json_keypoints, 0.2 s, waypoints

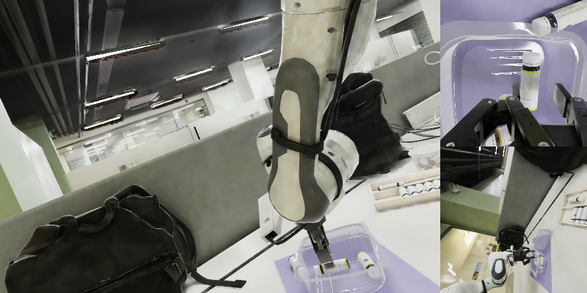R 549 175 49, 20 -19 -96, 70 -66 28, 40. Camera 51 592 415, 88 -47 -6, -46 -81 -37
{"arm": {"points": [525.0, 198.1, 164.2, 527.9, 195.0, 40.6, 569.7, 155.3, 57.1]}}

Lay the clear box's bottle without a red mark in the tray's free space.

{"arm": {"points": [526.0, 196.2, 155.0, 528.8, 192.9, 31.4, 570.8, 153.4, 47.9]}}
